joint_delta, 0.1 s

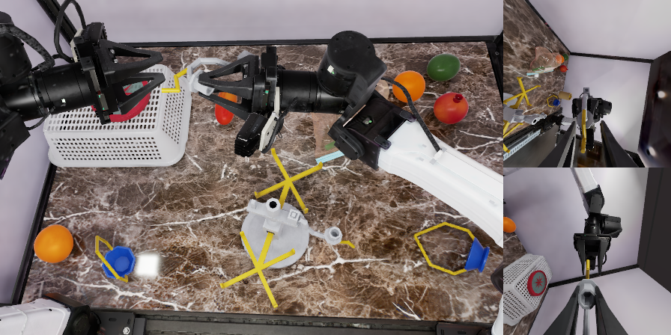R joints 51 115 105 20 -44 -72, 310 100 414, -1 99 13, 20 -12 97, 21. L joints -17 78 91 -31 44 -83, 329 174 430, 44 -87 -23, 21 -15 97, 33. Camera -6 -5 850, 41 8 -91, 4 -100 -7

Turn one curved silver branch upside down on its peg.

R500497502498501500479 L500500500500500500501
